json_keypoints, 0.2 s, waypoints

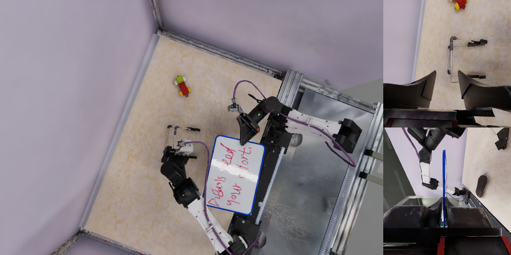R 197 -150 243, 42 91 0, -1 0 -100, 5. L 461 -12 166, 40 -64 -66, -91 -22 -35, 60. Camera 404 -98 1126, 1 -4 -100, -94 -35 0
{"right": {"points": [146.3, -258.8, 242.9, 197.3, -150.2, 255.3, 197.0, -150.1, 230.1]}, "left": {"points": [413.4, 65.0, 244.7, 425.1, -20.3, 152.1, 497.8, -3.1, 179.7]}}

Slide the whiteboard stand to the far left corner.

{"right": {"points": [146.5, -259.1, 243.1, 197.5, -150.4, 252.9, 197.3, -150.4, 232.9]}, "left": {"points": [426.3, 34.6, 205.0, 436.2, -49.1, 110.8, 509.4, -32.5, 137.4]}}
